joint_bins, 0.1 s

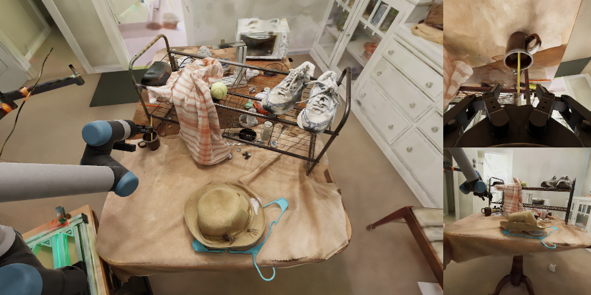R joints -155 -72 127 -189 -72 -198, 446 436 170, 46 55 -70, -77 64 0, 68. Camera 456 -267 849, 29 51 -81, 87 -49 -1

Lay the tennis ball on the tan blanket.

128 128 128 128 128 128 235
